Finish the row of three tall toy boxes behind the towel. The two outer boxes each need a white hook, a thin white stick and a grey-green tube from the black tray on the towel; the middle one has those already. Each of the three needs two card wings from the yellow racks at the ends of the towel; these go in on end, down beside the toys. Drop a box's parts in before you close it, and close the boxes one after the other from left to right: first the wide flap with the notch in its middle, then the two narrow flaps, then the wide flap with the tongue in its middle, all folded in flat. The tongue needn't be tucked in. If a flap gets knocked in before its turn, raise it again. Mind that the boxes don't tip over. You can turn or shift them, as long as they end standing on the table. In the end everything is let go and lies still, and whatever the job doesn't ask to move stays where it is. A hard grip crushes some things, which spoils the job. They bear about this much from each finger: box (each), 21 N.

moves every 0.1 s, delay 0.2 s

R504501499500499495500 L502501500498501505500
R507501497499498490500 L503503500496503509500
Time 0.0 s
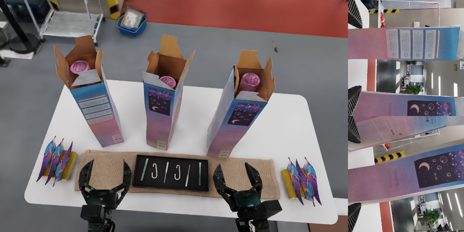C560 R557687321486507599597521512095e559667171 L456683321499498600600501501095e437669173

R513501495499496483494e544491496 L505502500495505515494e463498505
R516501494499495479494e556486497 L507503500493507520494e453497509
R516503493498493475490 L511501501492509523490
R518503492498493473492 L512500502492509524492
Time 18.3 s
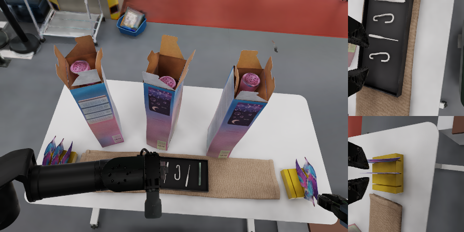C560 R637707294495582557400500492015e629585206 L492719317499595532400501495036e413635273

R499532504 L499525496
R501528499 L500513499
R501524498 L500507499
R501513498499501500484 L501503500500501500473
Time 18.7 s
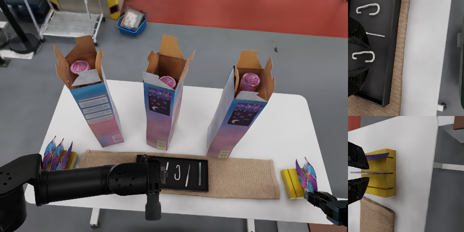C560 R637718298495582558400500493015e631594210 L491729316499595531400500495036e415638272

R501505498499500500484 L500501499500501500473
R501500500500500500490 L500501499500501500478
L501501497499501500490
L501500497499501500490
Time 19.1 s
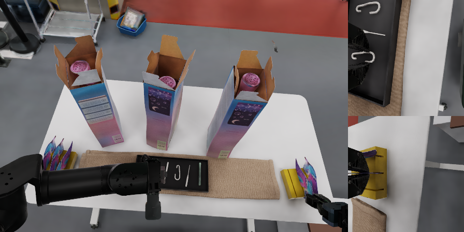C560 R637723297495582557400500493001e631598212 L491730317499595531400500495020e415638272

L500501497500501500490
L500501498
L501501497
L501501497
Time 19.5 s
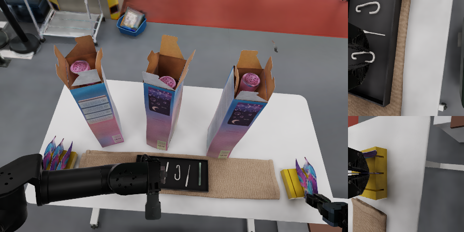C560 R637722297495582557400499493001e631598212 L491729317499595531400500495020e415638272

L501501497
L501501497
L501501498
hold
hold
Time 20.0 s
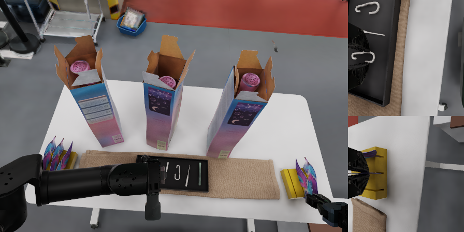C560 R637723297495582557400499493001e631597211 L491729317499595532400500496020e415638272

R500493500 L500496499
R500485500 L500491499
R501477501 L500482501
R500474502 L500474505
R500461502 L501466508501499499490
R499450501 L500462508
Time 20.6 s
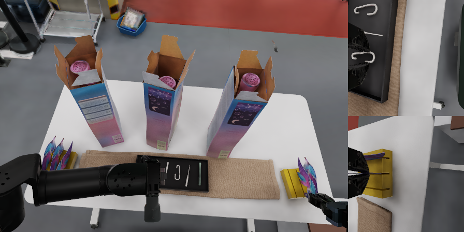C560 R637715297496582557400500493001e630591209 L491725315499595530400500496020e413636272

R498440505504503503499 L498454511501497497490
R494438506507506507499 L496448511500496495490
R491446507511510512499e489480469 L494445515499493493490
R489454508514514515499e492491467 L493445517498492491490
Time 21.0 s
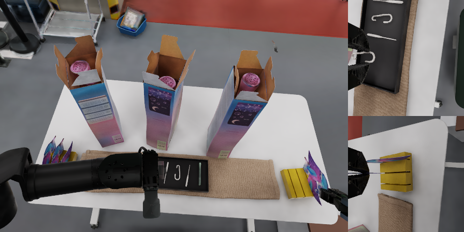C560 R636694298494579560400494498001e627579202 L490710315501596527400503492020e409631272

R487463506515515518499 L492445519498491491490
R487465506515515518499 L491445519498491491490e485487495
R488468505515515518499 L491445518498491490490e486488494
R486468506515515518499 L491446518498491490490
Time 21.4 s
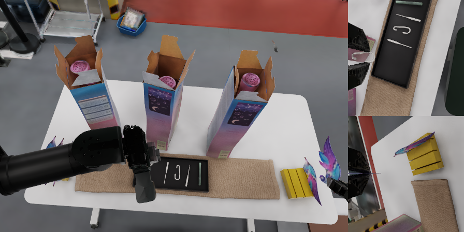C560 R632677301492563577406470515001e623575191 L487691320509597521403514480020e403624271

R486468506514515518499 L489447518498491491490
R485466506513514519499 L489446519498491491490
R484464507513514520499 L487446520498490491490
R484463508513514521499 L488446520498490491490
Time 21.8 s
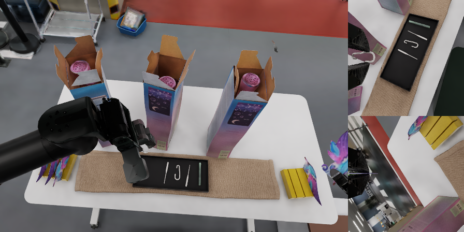C560 R627664304497544590422443526001e621577183 L485672323521597516408525469020e398619269

R482462509511513522499e494516476 L488446519497489491490
R482460509511512522499e494518476 L488446519497489491490
R481457510510511523499 L487446518497490491490
R480458510508510525499 L487446518497490491490
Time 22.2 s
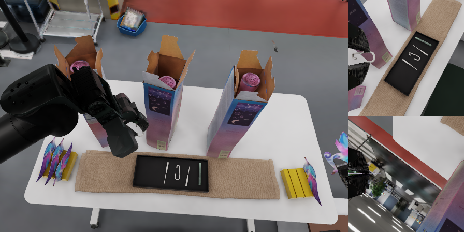C560 R621649308506529596449418528001e618581175 L481652328531594512417533455020e396613269

R480453512508509525499 L488445518498490490490
R480452512508508524499 L488445517498490490490e497477499
R479451512507507524499 L488446516497490491490e498475500
R479451513506507525499 L486446518497489491490
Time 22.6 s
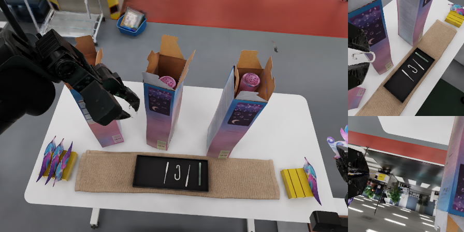C560 R615634312511523597487404525001e617590170 L478633333542590510428540444020e395607269

R477448514505507525499e512543514 L487447517496489490490
R475448514505506525499e519544530 L487446517496489489490
R474445515505505525499 L486447518496488488490
R475445515504505524499 L484449519495487487490e502478499
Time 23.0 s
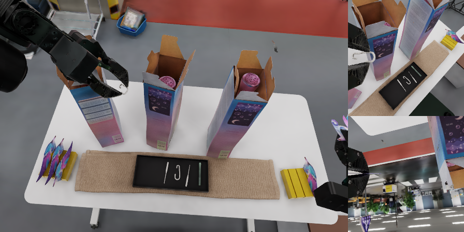C560 R608620316514526596528406521001e622602176 L474614338552585510442544431020e396599269

R475441515505506524499 L481457520494487486490e500481497
R477439516505506524499 L478464523494486486490
R476440516504507527499e508463568 L477473523494485486490
R473440516502508530499e502455560 L478477522494486486490
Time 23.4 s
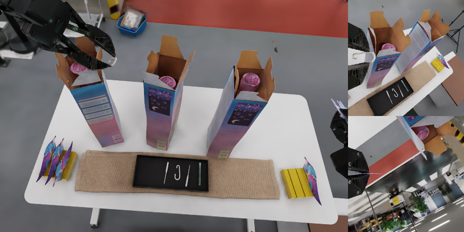C560 R599606321513529595560421516001e629607198 L468599346565575512463545418020e396594269

R470440517501509533499e497454555 L478484522494486486490
R468440519501510535499e493457549 L477489523493486485490
R467445521501510535499e491463543 L476496522493486485490
R469454522501509533499e490471535 L475500523493486485490e493505494
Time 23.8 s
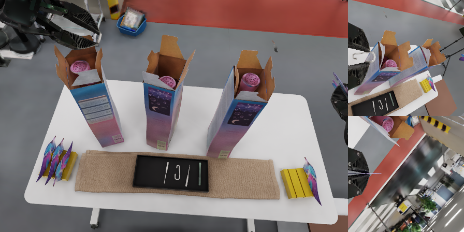C560 R590591326511530595581443509001e631597214 L461593353574565518485542411020e396594269

R468469523501507529499 L475503521493487486490
R467478522501507527499 L475505521493487488490
R466493522502506524499 L479503519494488488490
R467504521503506523499 L481502517495489489490
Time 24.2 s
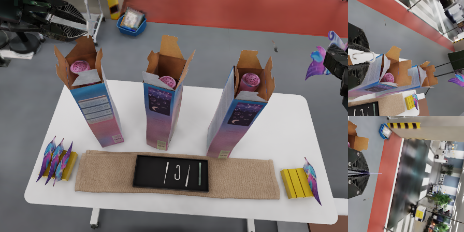C560 R575573335507531595599491496001e627587228 L452594363582550527512531406020e393597267

R475513515501504517499 L483501513496492492490
R481514511501502511499 L486500510497494493490
R491508506501501506499 L492498506499496496490
R496506502 L495498503
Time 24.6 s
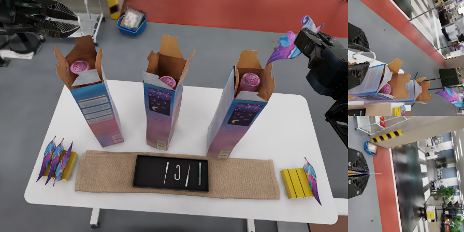C560 R565574342505528596598517489001e626586233 L447596368584542533526523406020e393599267

L497496501
L498495500
L498495500
L498495500
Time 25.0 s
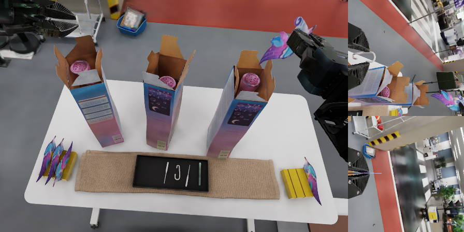C560 R564575343504529596598519490001e626587234 L447596369584542534527522406020e392600267

L498497500
L499498500
hold
hold
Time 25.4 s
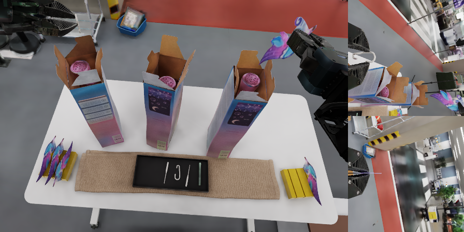C560 R564575343505529596598519490001e626587234 L446595369584541535527523407020e392600267

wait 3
R500510504496500501499 L499505501499500499490
R499520508493499503499 L499511502498500498490
R498537514489497505499 L500516503498501497490
R499549518486497506499 L501517503498501497490
R499552517486498504499 L501519503498501496490
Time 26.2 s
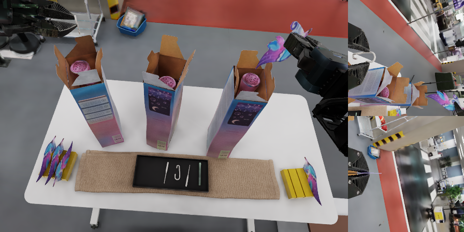C560 R564583346501536593597522490001e625587235 L445598370585540534528521406020e392601267

R496548514489498503499 L501520504498501496490
R493543510492498502499 L500521504498500497490
R493540508493498501499 L502519503498501497490
R493534506494498500499 L501516503498501497490
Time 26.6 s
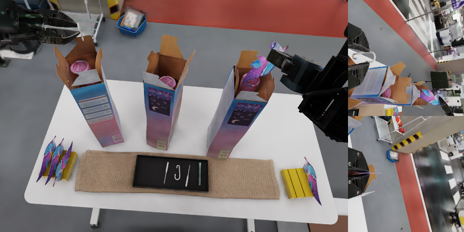C560 R563601352496550586596526489001e625589238 L445605371587537533528517406020e393604267

R494529506495499500499 L501516503498501497490
R496517504497500500515 L501510501499500498519
R498507501499500500515 L502506500500500499519
R499500500500500500513 L502502499500501500516
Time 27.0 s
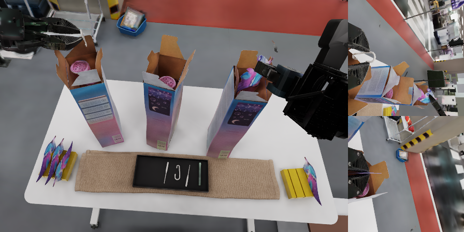C560 R561612354494555583596526489002e624590240 L445610372589534531528514405021e394607268

R499500500500499500506 L503500499500501500507
L503500500
hold
L502500499
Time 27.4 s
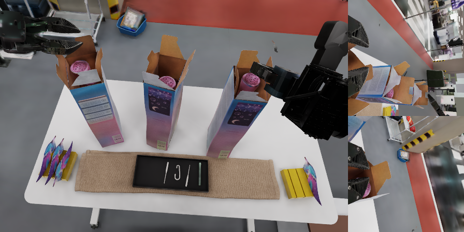C560 R560613354494556583596526490015e624591241 L445611372589534531528513405037e394608268

hold
hold
hold
hold
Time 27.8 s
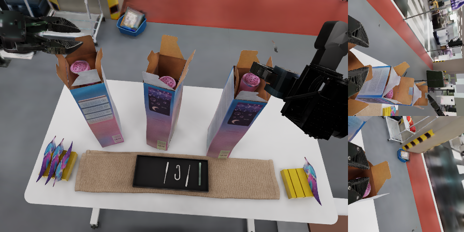C560 R560613354494556583596526490015e624591241 L445610372589534531528514405038e394607268

hold
R500489497 L500493498
R501479493 L500486495
R511472485502495492500 L507482488502502502500
R521475477502490484500 L513483481504504504500
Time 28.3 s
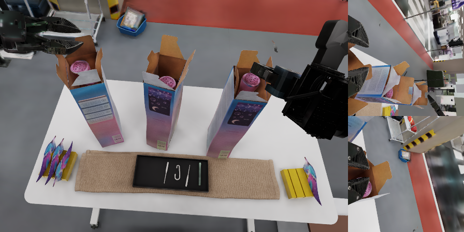C560 R560610352494556582596526490015e624590239 L446609371589534531528513405038e393607267

R531484475502488480500 L521489474505506505495
R533494476503486478500 L525493470505507506495
R534505476502485478500 L530502466505508508491
R533511476502485478500 L533506464506509509493
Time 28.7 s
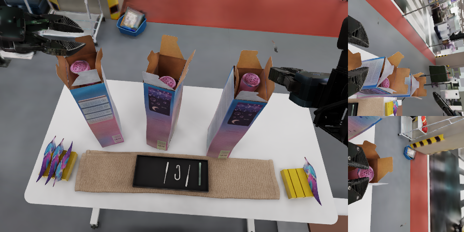C560 R570605342494557582600498508015e626589233 L453604361588538527520520404035e389606263

R532515477502485478500 L534513463507510510491
R530518478502484478500 L533518465508511511494
R528521479502484478500 L531523468508512511493
R526524478502484478500 L529526471509513512495
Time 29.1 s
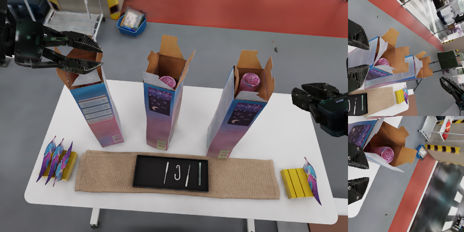C560 R584612333494558581589466530015e629594222 L465608347586548519504531405026e385607259

R524527478502484477500 L526530475509513512494e503510502
R524531478501484476500 L525532477509514513500e505511505
R523538477500482475500e496530441 L524535481508514512500
R525543475499481474500e491524432 L521536484509514512500
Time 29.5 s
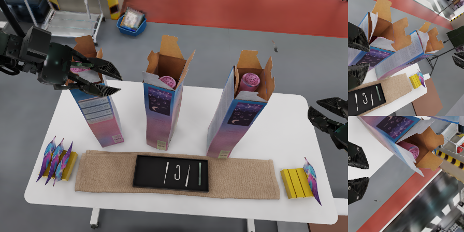C560 R595619327495556582568441544015e630602207 L475620337579560512481542411020e385610258

R527549472498479472500e486514429 L517540487509514513500
R528554471497480471500e483504434 L516540489508514513500
R529556472496482473500e483495448 L516541490508514512500
R526550477496484478500 L515541491508514512500
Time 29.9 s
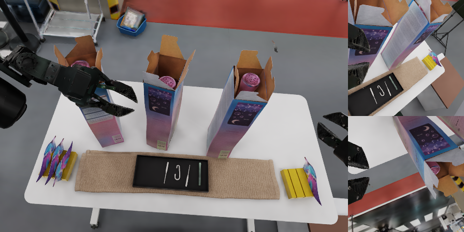C560 R604631320494556583528421555015e627608188 L482635332568573507457548424020e388613261

R526543482497484479500 L513542492508514513500
R526540483497484479500 L513542493509514513500
R525540484497484480500 L513542494509514512500
R524539485497484480500 L513542493508514512500
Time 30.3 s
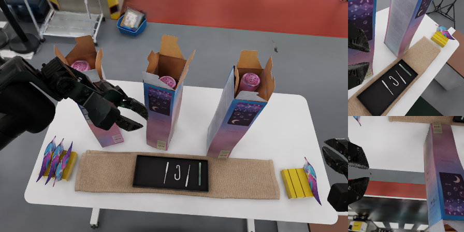C560 R612646313494560580492420560015e622605175 L487650329557582505437548439020e392616265

R524539485497483480500 L512542494508513512500e516514510
R523538485497483480500 L511542495508512513500e517515510
R522538486497483480500 L512543494508513512500
R520538486496482481500 L513542494508514512500
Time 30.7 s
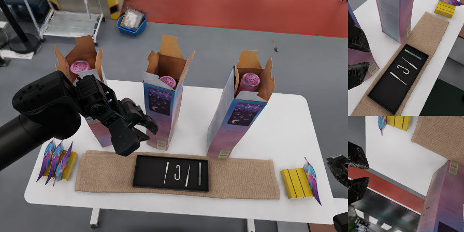C560 R622660307494565576453431555015e622602174 L491667327543590508419542459020e398620269

R520538487495481481500 L511543494508513513500
R520537487496481481500e505502512 L512542494508513513500
R519537488496480482500e505504512 L512542494508513513500
R518537488495480483500 L511542494508513512500
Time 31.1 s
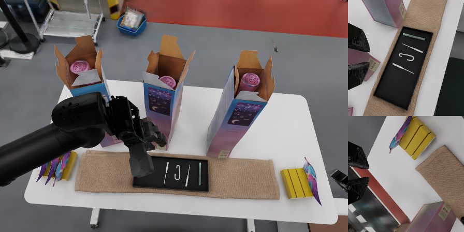C560 R632677301495571570419456539015e624600179 L497685325526595515406528484020e406624273

R518536489495480483500 L510540494507512511500
R517538487494480483500 L509537495506511511500
R516537488494481484500 L508533496506509510500
R514535489495482485500 L507530496506509509500e519513503
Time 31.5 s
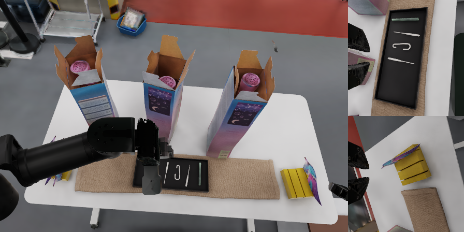C560 R641691296495577563403482514015e626600183 L501701323514596523401513503020e414628276

R510527491496486489500 L506527496505508508500
R507521492496490492500 L505525497504507507500
R503511496498495496500 L502515499502503505500
R499505498 L500506500
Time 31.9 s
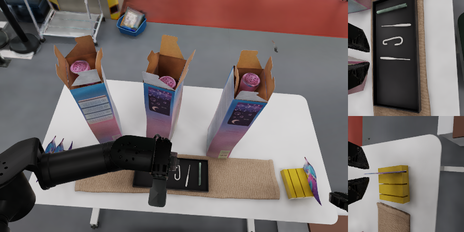C560 R646701293496581558400499496015e627600188 L504710321507595530401503514020e420631277

R498502499 L499500502
R498501499 L498500503
R498501499 L498500503
R498501500 L498500503
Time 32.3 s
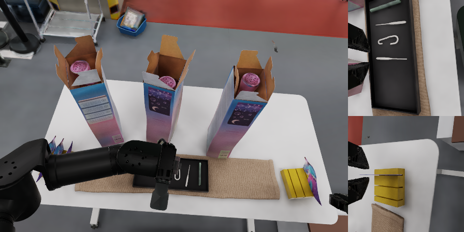C560 R646702293497582557400501493015e628600189 L504712321505595530401500516020e422632277

L499500502
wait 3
R499507504 L500509501
R498514509 L500519501500501499500
R498524513 L498533499
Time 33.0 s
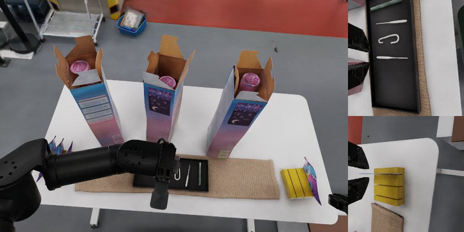C560 R646703293496582557400500493015e628601191 L504713322505595531401500516020e422633277

R499531514 L497541498499501501500
R499534507 L497535497
R500532501 L498525496
R502528498 L499514498
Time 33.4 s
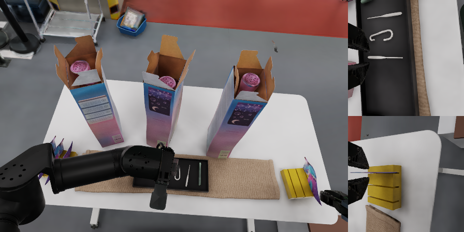C560 R645714298496582558400500493015e630603198 L504726322506595531401500517020e424636276

R502524498 L500508498
R502513498499501500484 L500503499500500500480
R501504498500501500484 L500502498500500500480
R502500500500501500490 L500502498500500500487
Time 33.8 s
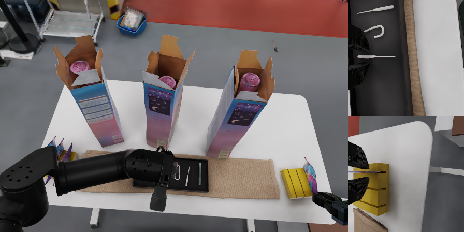C560 R645723298496582557400500493010e631606204 L504729322505595531401500517014e425638276

L500502498
L500501498
L500501498
L500501498
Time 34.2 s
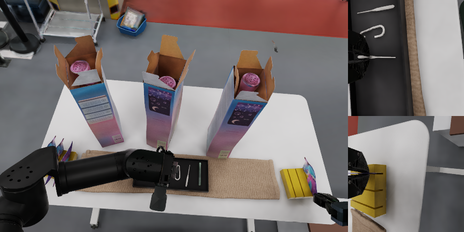C560 R645723298496582557400500494001e631606203 L504729322505595531401500517005e425638276

L500501498
L500501498
L500501498
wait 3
R500492500 L500496499
R500485500 L500492499
R500477502 L500484501
R499473503 L501476504
R499460503 L502468507
R499449503 L502465507
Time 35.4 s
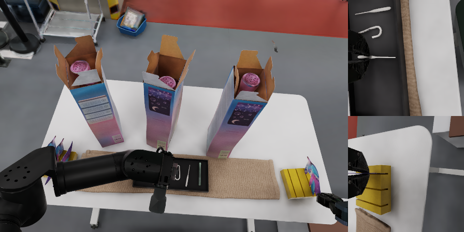C560 R645718297497583556400500494001e630604200 L503727320505596529401499517005e424637276

R497439507504502502499 L498456508500497496496
R493436509505505504499 L496450509498495494496
R485437513507511510499 L492447513498492492496
R480439517508516514499 L492447512498491491496
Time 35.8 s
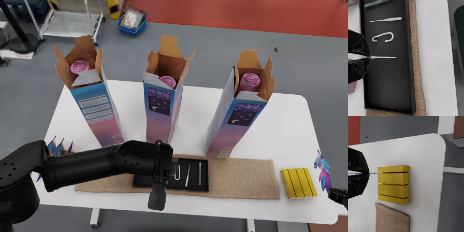C560 R644696297496582557400496498001e628601190 L502712320507596526401504513005e419632276

R478444517509519515499 L489447512497490491496
R477446517510519516499e493511481 L490446512496490490496
R475449515509519517499e493512483 L489446513496489490496e482490494
R475449516509519517499 L488447513496489490496e483492493
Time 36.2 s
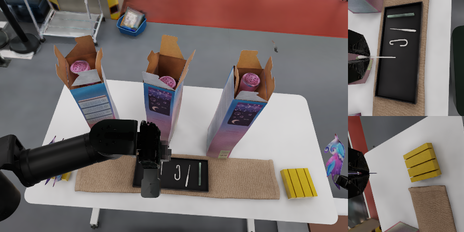C560 R635673304495573568406473523001e626601182 L498693322516597519401516500005e411626275

R475449516509518517499 L489449511496489489496
R474450515508518518499 L487449512496489490496
R472451515508517519499 L487447512496489490496
R470451515508517519499 L488447512496488490496
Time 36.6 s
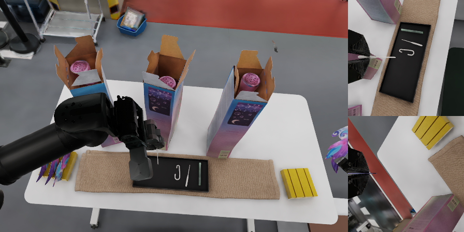C560 R625653310497564577427446542001e623605177 L493675324526596513406528483005e404623273

R469452514507516519499 L487448512496488490496
R466452514507515520499 L487448511496489490496
R465451515507515520499 L486447511496489490496
R462451516507515521499 L485447512496488490496
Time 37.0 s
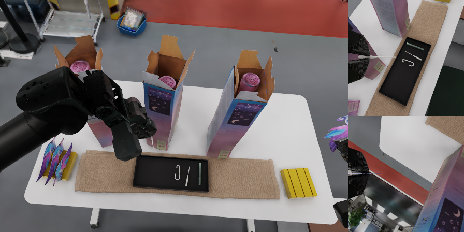C560 R614635316501555583458425551001e624609179 L489656326537592509414538467005e399618271

R460452516507514521499e513507539 L485448513496488490496
R458452515507513521499e515500552 L485448512496488490496
R455453516507512522499 L484448513495487490496
R454454516507512521499 L483448513495487489496
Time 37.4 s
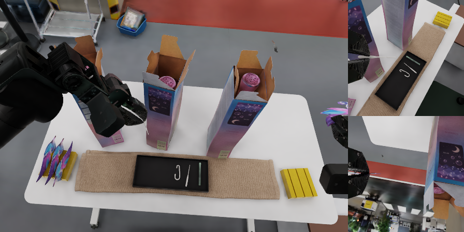C560 R603618322504549587491413549001e627610189 L485640329547588508424545452005e396614269

R454454516506512521499 L482451515494487488496e492481494
R453453515506512521499 L480453517494486488496e492481494
R454447516507515524499e474424574 L477457521494485489496
R446443516507518528499e464421572 L478458520494486488496
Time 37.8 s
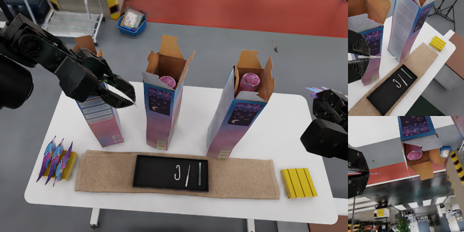C560 R585604330504544590528413541001e630598217 L478620333560580508443549434005e393608267

R431440514506520533499e456418569 L477463521494486487496
R416434511506521538499e449416565 L476466522493485487496
R404429510506524543499e443417560 L475472525493485487496
R401427509505528547499e438419556 L474476527494486487496
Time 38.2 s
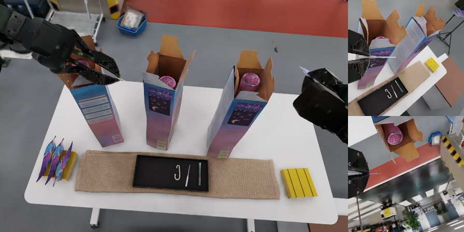C560 R576596338504539592548418532001e625584231 L470608340570570511465548419005e391605266

R404431510504532549499e435424551 L473481528493485487496
R413440512502534549499e432432546 L473483528492485487496
R423458514500534546499e433444541 L473486528492486487496
R432478515500528538499e437458535 L473487529493486487496
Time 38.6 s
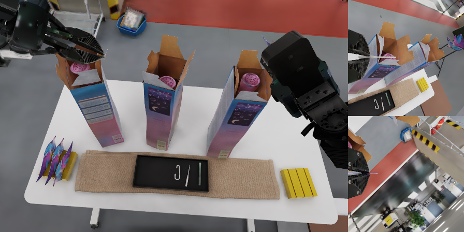C560 R546578342501532595583446517001e612568244 L461601351579559519490542410005e391604266

R435496515502520531499e443473530 L474488528493486488496
R437505513505513526499 L475489526493487488496
R443512510505510522499 L479489523495489490496
R447515509504508521499e449493521 L480489521496490491496
